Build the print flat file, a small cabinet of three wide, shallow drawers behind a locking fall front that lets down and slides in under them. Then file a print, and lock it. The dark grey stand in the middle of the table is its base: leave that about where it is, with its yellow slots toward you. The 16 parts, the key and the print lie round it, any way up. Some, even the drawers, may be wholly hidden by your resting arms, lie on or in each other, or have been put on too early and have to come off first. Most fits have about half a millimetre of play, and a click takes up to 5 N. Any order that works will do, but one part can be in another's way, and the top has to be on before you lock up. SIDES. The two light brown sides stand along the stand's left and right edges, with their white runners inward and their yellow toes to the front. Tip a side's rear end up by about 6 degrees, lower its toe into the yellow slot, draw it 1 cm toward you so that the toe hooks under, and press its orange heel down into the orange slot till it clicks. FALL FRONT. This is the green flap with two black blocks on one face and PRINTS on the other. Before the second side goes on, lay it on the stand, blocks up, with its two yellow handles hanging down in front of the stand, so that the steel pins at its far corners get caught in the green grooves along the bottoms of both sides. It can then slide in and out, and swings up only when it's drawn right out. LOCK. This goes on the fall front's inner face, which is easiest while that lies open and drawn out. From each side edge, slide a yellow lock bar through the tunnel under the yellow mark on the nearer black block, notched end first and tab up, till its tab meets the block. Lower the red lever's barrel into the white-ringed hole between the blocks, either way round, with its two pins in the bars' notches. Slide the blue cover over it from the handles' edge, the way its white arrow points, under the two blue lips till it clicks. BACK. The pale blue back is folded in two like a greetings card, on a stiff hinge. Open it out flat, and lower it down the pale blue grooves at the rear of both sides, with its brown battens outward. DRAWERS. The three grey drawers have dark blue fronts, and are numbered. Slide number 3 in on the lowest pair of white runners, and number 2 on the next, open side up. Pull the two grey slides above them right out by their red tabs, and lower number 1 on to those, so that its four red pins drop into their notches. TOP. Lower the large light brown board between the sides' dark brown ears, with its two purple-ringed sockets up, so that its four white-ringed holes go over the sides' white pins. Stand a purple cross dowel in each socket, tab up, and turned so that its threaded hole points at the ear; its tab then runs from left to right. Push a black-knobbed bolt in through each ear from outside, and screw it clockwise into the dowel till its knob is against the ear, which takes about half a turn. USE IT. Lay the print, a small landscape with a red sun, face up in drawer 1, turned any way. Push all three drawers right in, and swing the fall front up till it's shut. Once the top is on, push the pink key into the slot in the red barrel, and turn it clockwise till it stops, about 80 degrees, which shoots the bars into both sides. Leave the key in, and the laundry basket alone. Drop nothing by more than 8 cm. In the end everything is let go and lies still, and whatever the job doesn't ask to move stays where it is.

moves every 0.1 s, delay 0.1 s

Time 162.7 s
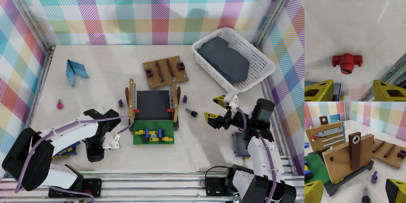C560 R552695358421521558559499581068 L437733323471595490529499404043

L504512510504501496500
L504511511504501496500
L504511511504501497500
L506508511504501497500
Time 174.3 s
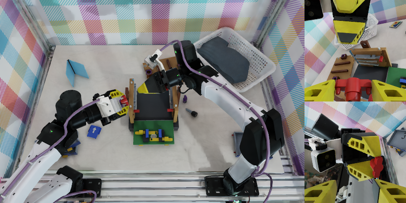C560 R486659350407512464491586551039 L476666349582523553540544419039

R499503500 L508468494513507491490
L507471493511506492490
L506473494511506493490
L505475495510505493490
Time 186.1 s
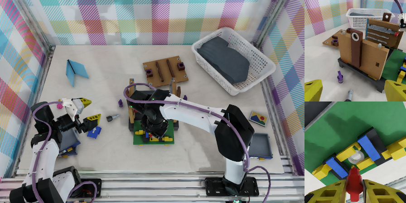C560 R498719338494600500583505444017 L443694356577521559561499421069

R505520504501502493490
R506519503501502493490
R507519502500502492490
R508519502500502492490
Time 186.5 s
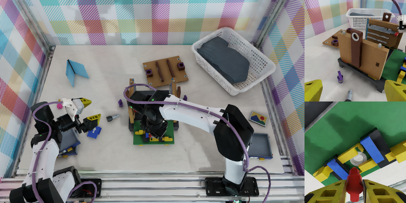C560 R497720338493600501582506443017 L443694356577521559561499421069

R507517501500501493490
R505510500500501495490
R502503500
hold
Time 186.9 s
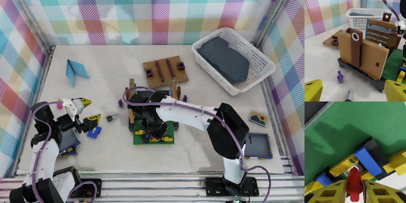C560 R499724339500600501582501442017 L443694356577521559561499421069

hold
hold
hold
R499501500
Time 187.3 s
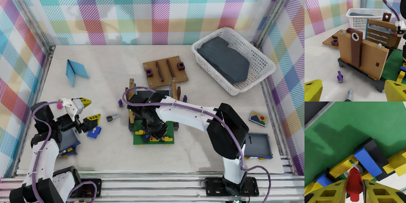C560 R499724339500600501582501442017 L443694356577522559561498421069

R498503501
R498505501
R498506501
R497504503
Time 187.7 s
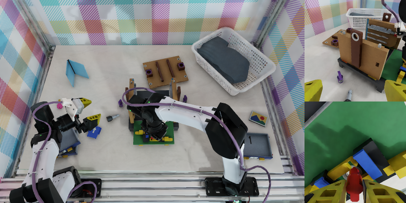C560 R499726339501600500582499442017 L443694356578522559561498421069

R497503504
R497504501501497501490
R497503499501494501490
R498503499501497501490
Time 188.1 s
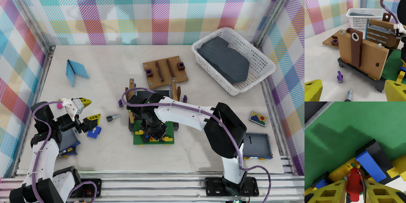C560 R499726339501600501582500443017 L443694356578522559561498421069

R501503499500501501490
R501502499500505501490
R502501499500507501490
R501502499500503501490
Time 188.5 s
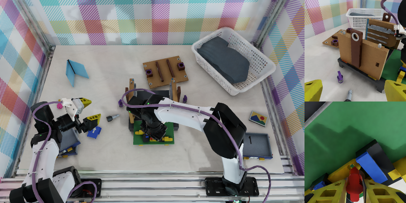C560 R499727339501600501581500441017 L443694356578522559561498421069

R500503500500499501490
R500503500
R500503500
R500503500
R500503500
R500502500
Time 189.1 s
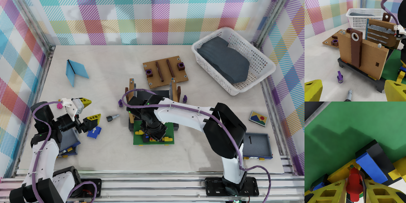C560 R499728339501600502581500442017 L443694356578522559561498421069

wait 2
R501502499
R501502499
R502502499
R502502499
R502502499
R501502499
R501502499499499500514
R501502499499499500507
R501502499499499500505
R501505499
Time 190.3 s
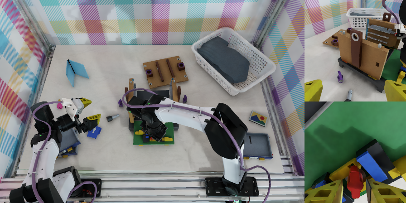C560 R499727339500600502581501442023 L443694356577522560561498421069

R501504499
R501504499
R501504499
R501494498
R500485498
R500478498
R500472498499500500500
R501474498
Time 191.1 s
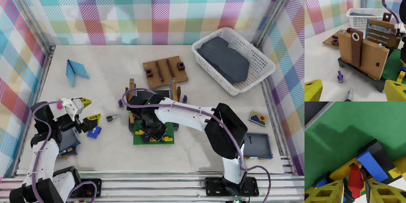C560 R498725339500600503581502442023 L443694356577522560561498421069

R502479497
R503483497
R502483497
R501483498
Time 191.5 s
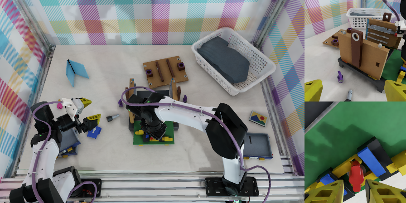C560 R498724339500600502581501442023 L443694356577522560561498421069

R501483498
R501485498
R502489498
R502492498
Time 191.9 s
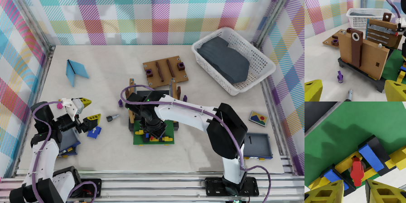C560 R499722339501600501581500442023 L443694356577522560561498421069

R501493499
R499494499
R498496500
R498498500
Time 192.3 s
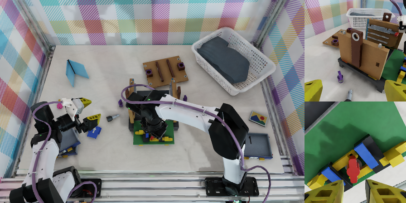C560 R499720339501600502581500442023 L443694356577522560561498421069

hold
hold
hold
R499485501500499501540 L497508498490496500480
R500469501500499502540 L494516496480492501480
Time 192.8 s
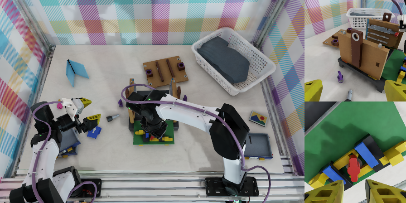C560 R499719339501600502581501442043 L443694356577522560562497421060

R505449501499497505526 L490527493468488504489
R513437500498494506506 L488537489459485507500
R530447501498486515500 L488547485454484511500
R542462505499480522500 L488554481450484514500
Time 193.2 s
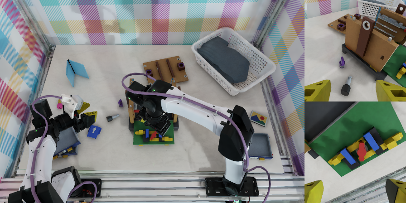C560 R499700341488599504583512445068 L438698356566544561573482434049

R548484505504474527500 L488557477449484518500
R537497509510470531500 L485556476450484522500
R523504512520467532500 L483553475453484527500
R515504518528466533500 L480552475455485531500
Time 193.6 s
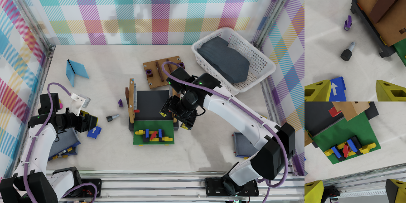C560 R520696341464593502585533460068 L436712353547578540585472455049

R512500521536467531500 L478548475460486534500
R512495523542469528500 L476544476464488536500
R512492524547470524500 L477536478472490532500
R513491523551472520500 L479528481478492529500
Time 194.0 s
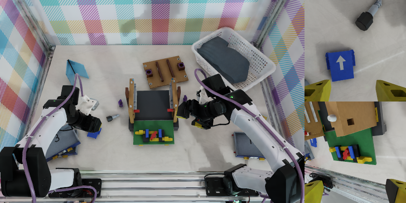C560 R531698344440578517578562492068 L433725350518598512594487469049

R514491523553474515500 L483518483485494520500
R515490522555476511500 L487510487490496513500
R516488522557478507500 L491506489493497508500
R518487520558479504500 L494505490494498505500
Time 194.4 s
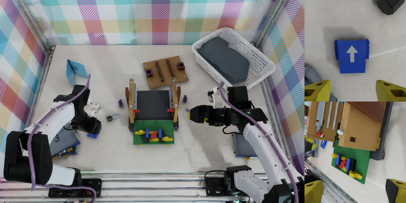C560 R539699349428559536570565532068 L430728348504600505597498474049

R518487518559481499500 L496505490494499504500
R519486517560482496500 L497505489494500503500
R517486515558484493500 L498505490494500503500
R517486514555486491500 L499504493496500502500
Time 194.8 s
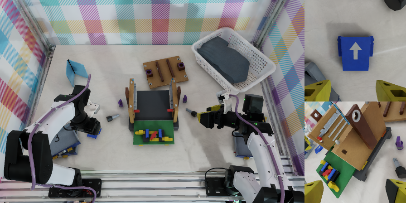C560 R548699354425540552566541563068 L429729347501600502597500475049

R513486510548488490500 L500502496
R510487508541489490500
R504490505530491493500
R500494502520493496500
